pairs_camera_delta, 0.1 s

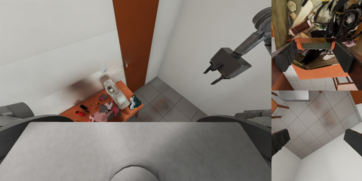R 524 -93 538, 0 54 84, 0 -84 54, 96. L -780 520 793, -1 53 85, 86 -43 27, 57. Base. Camera 1038, 0 -53 -85

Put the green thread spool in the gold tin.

R: position x=+0 y=+0 z=+0 | L: position x=+1 y=+13 z=+20 grip=-7 | base forward=+0 left=+0 turn_left=+0.0
